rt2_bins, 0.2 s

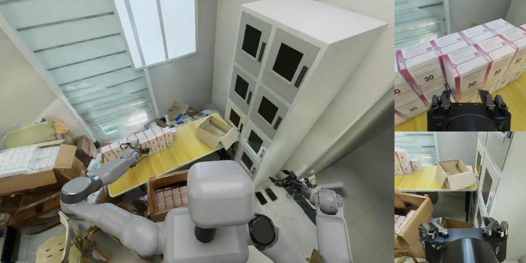R 300 -445 264, 74 32 -60, 40 -92 0, 88. L 653 378 109, 70 -5 -72, -7 -100 0, 59. Camera -119 21 1212, 63 -3 -77, -8 -100 -2

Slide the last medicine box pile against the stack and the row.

0 128 128 128 128 128 128 0 127 129 128 128 128 128 82
